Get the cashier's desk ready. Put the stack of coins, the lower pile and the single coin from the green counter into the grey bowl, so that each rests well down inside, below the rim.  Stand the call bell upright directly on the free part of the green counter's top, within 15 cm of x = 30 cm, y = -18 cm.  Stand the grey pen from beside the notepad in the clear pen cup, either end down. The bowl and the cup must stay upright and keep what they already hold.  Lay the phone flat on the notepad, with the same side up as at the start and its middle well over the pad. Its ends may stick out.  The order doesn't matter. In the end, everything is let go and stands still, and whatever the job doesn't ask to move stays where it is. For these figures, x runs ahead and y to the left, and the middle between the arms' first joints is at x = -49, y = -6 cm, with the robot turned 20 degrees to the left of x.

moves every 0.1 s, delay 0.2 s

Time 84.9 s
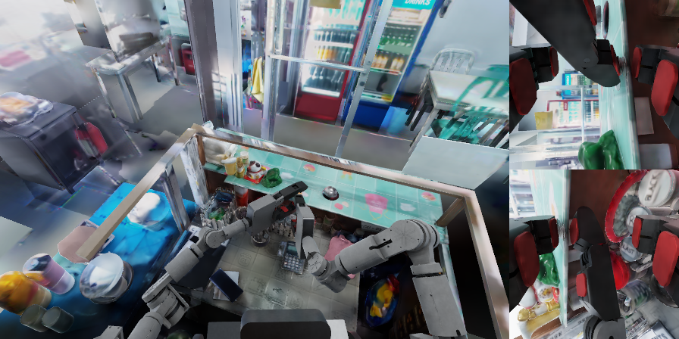C546 R549748427501554584498584446106e598641332 L553729435582510557489599497106e413734327

hold
hold
R501500506 L502499497
R502501512 L503498494
R502504509 L501500496
R501507504
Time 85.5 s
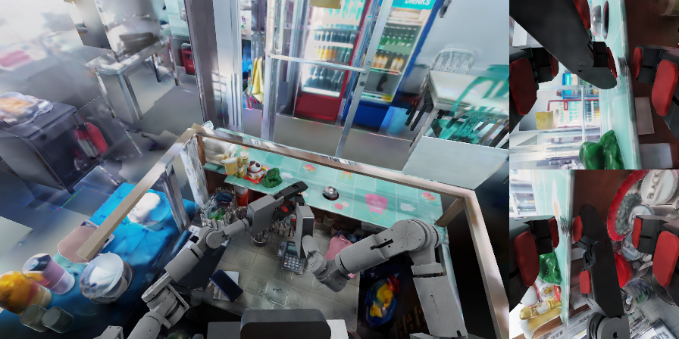C546 R549746429501553585498585447106e598641331 L553728434581510557489599497106e413734327

R500505498
R499503494
R499501492
R500500491
R500500491 Le497496503
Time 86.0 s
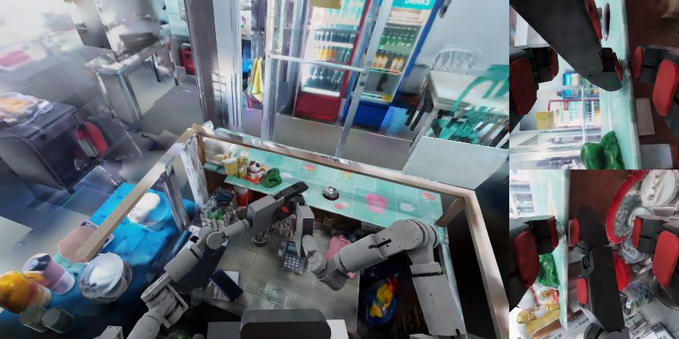C546 R549749428501553585498585447106e598642332 L553728434581510557489599498106e412734327

R499500492 Le496495503
R499492496
R500485500e509493497
R500490501e508497499
R500497500
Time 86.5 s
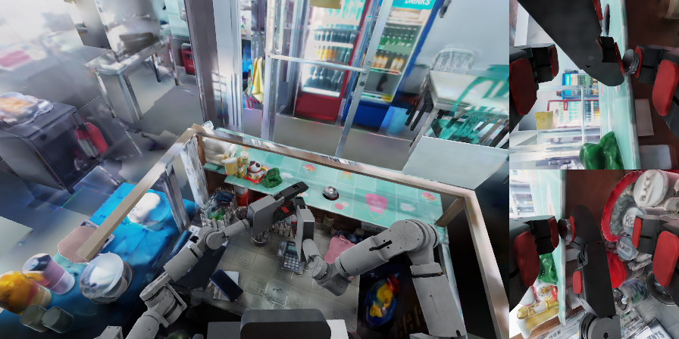C546 R548747424501554584498584446106e597641331 L554728433582510557490599497106e411733328

hold
hold
hold
hold
L498501497
